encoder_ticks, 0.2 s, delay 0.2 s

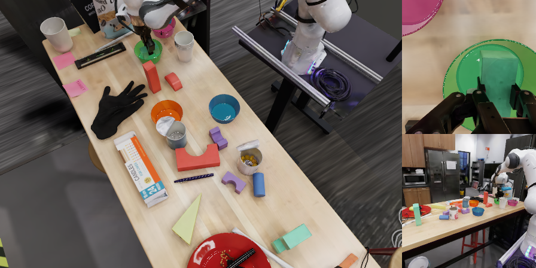R joints -21 31 -22 -99 15 127 -36, 505 -428 42, -1 1 -100, 24 97 1, 30. Camera 934 366 976, -31 -33 -89, -74 68 0
1808,2403,1796,925,2219,3491,1638,30

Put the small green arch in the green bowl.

1806,2412,1800,920,2227,3515,1634,52
